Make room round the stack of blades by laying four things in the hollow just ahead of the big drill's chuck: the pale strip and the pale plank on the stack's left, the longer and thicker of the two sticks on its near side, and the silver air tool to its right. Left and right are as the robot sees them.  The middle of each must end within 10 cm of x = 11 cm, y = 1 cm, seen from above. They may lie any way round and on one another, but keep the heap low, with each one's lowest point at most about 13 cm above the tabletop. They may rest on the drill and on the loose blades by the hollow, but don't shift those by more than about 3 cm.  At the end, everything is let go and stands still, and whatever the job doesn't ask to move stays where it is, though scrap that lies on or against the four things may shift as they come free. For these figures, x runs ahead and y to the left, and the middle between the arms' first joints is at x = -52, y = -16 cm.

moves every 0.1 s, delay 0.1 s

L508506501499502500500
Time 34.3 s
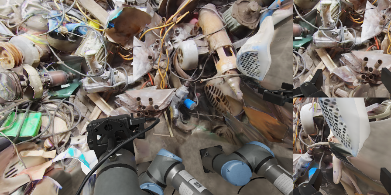C584 R619623273492589544598499519087 L485621246490588547598502519088

L516512502499505500500
L534525504498510501500
L544533505497513501500
L557542506496516501500
L559545506496517501500
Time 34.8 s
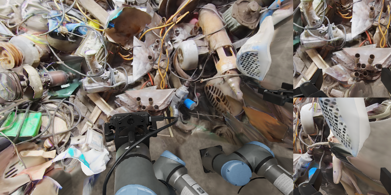C584 R619623273492589544598499519087 L500631248496589544600503504088

L563547507496518502500
L562547507496518502500
L563547507496518501500
L562547506496518501500
L562548507495519501500
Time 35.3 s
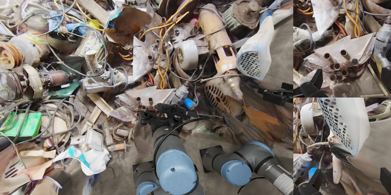C584 R619623273492589544598499519087 L528652251505592539597505476088

L561549507495519502500
L557553509496515501500
L553556509497511501500
L542558510498506500500
L535557510499503500500
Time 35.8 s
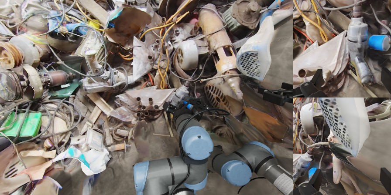C584 R619623273492589544598499519087 L553676256512594532589504455088

L522544509
L516532506
L506515503
L503507500
hold
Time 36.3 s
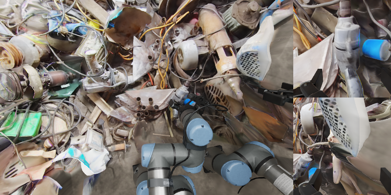C584 R619623273492589544598499519087 L559689258512594532589504455088

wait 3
L500508503498501498492
L500514506495501496492
L502525510494502494484
L503529513494502493492
L505533512496502495492
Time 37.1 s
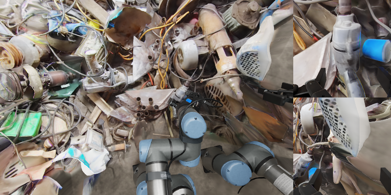C584 R619623273492589544598499519087 L560696261518595526588496453071

L506533510498501498500
L507527507
L506523505
L506516502500500500490
L506513501500500500490
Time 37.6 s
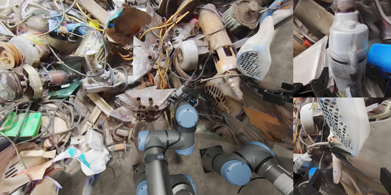C584 R619623273492589544598499519087 L562708264520595524588494452070

L507510500500500500483
L506510500499500500492
L504506500499500500493
L502503500
hold
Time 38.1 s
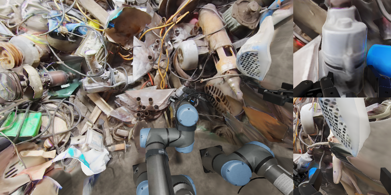C584 R619623273492589544598499519087 L564711264520595523588493452053

hold
hold
L500499501501500500460
L500499501501500500460
L500500501500500500460
L500501499500500500461
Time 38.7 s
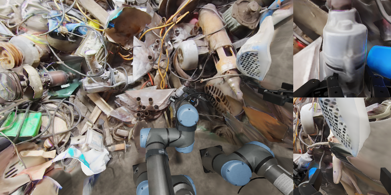C584 R619623273492589544598499519087 L565711265520595524588494452039

L500501499500500500461
L500501499500500500461
hold
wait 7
L500493499
L500485499
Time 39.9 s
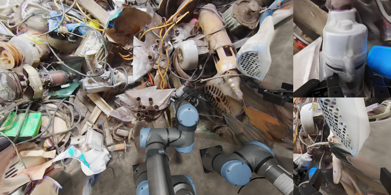C584 R619623273492589544598499519087 L564711265520595524588494452039

L500478500
L500500500
L500500500500500500490
L500521501
L499504501
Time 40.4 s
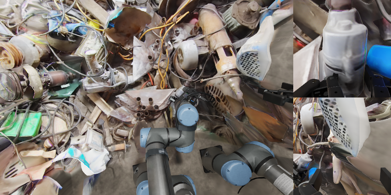C584 R619623273492589544598499519087 L564711265520595523588493452039

L499503501
L499502502
L499508504
L498501499
L498508501
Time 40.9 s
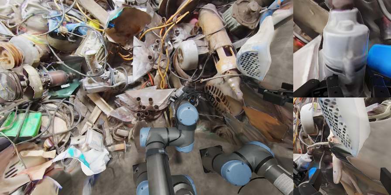C584 R619623273492589544598499519087 L564711264520595522588493452040

L498508501
L499505499
L499505501
hold
hold
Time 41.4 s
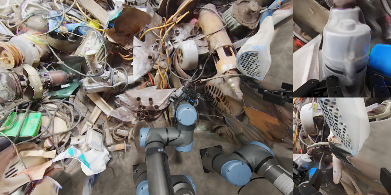C584 R619623273492589544598499519087 L564713264520595523588493452040

L499502501
L499502501
L499502500500500500514
L499501500500500500513
L499500499500500500513
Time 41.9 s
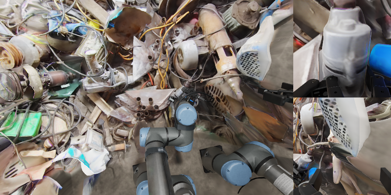C584 R619623273492589544598499519087 L564713264520595523588493452044

L499497498500500500509
L499495498
L499494498
L499496499
L499497500
